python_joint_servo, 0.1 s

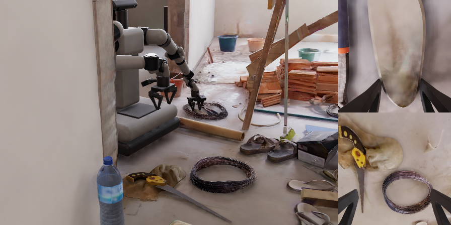R joints -34 66 -31 -125 -20 -53 -91, 356 -175 332, -1 1 -100, 0 100 1, 89. L joints 2 69 -48 -30 41 -27 -41, 86 629 15, 15 -9 -98, -50 -87 1, 48. Camera 1239 -1474 866, -52 79 -34, 84 55 0
right.servo_j([-0.599, 1.155, -0.547, -2.179, -0.357, -0.917, -1.587])
right.gripper.move(0.089)
left.servo_j([0.028, 1.207, -0.840, -0.530, 0.715, -0.475, -0.720])
left.gripper.move(0.048)

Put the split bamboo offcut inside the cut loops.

right.servo_j([-0.605, 1.151, -0.550, -2.181, -0.351, -0.911, -1.593])
left.servo_j([0.028, 1.207, -0.840, -0.530, 0.716, -0.475, -0.720])
left.gripper.move(0.059)
